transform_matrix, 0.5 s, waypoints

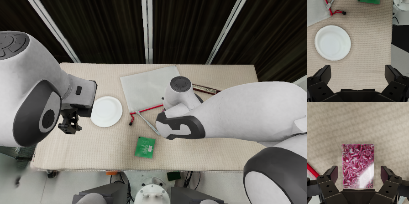R 441 -67 30, 0 -1 -100, -94 33 0, 70. L 328 253 312, 1 2 -100, -100 1 -1, 85. Camera 164 26 835, 39 -1 -92, 5 -100 3
right matrix: -0.327 -0.945 0.001 0.441 -0.945 0.327 -0.005 -0.067 0.004 -0.002 -1.000 0.030; gripper: 0.070
left matrix: -0.006 -1.000 0.009 0.328 -1.000 0.007 0.019 0.253 -0.019 -0.008 -1.000 0.312; gripper: 0.085

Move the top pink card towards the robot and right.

right matrix: -0.322 -0.947 -0.003 0.443 -0.947 0.322 -0.001 -0.067 0.002 0.003 -1.000 0.009
